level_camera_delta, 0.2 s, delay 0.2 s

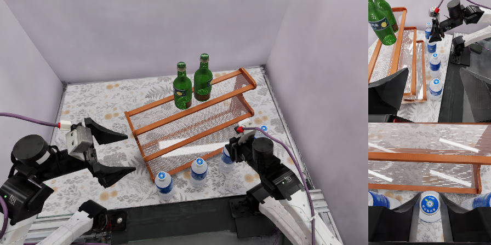R 156 757 390, -44 38 81, 88 1 47, 29. L -160 532 255, 93 6 35, 36 -1 -93, 92. Camera 953, -2 84 54, 100 2 0

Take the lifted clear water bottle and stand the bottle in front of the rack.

R500502498499499499531 L500500500500500500501
